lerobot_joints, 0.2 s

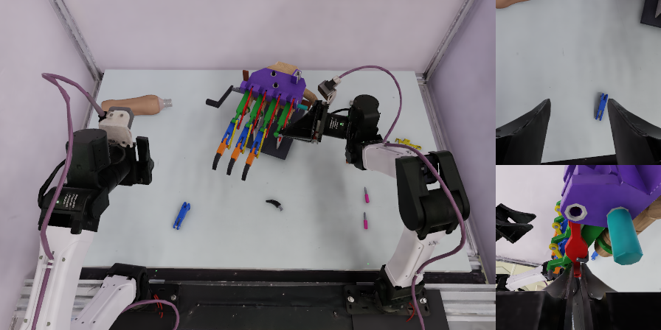R joints 11 106 56 44 -64 61, 374 -61 201, 26 97 -4, 39 -14 -91, 6. L joints -5 47 62 -49 0 0, 241 284 268, 83 -9 -55, -10 -99 1, 62. Camera -174 18 958, 51 2 -86, 2 -100 -1
{"right_j1.pos": 11.4, "right_j2.pos": 105.5, "right_j3.pos": 56.4, "right_j4.pos": 43.9, "right_j5.pos": -63.6, "right_j6.pos": 61.1, "right_grip.pos": 7, "left_j1.pos": -5.1, "left_j2.pos": 46.8, "left_j3.pos": 61.7, "left_j4.pos": -48.7, "left_j5.pos": 0.3, "left_j6.pos": 0.1, "left_grip.pos": 72}

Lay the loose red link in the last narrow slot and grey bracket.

{"right_j1.pos": 11.4, "right_j2.pos": 105.6, "right_j3.pos": 56.4, "right_j4.pos": 44.1, "right_j5.pos": -63.6, "right_j6.pos": 61.1, "right_grip.pos": 6, "left_j1.pos": -5.1, "left_j2.pos": 46.8, "left_j3.pos": 61.7, "left_j4.pos": -48.7, "left_j5.pos": 0.3, "left_j6.pos": 0.1, "left_grip.pos": 73}
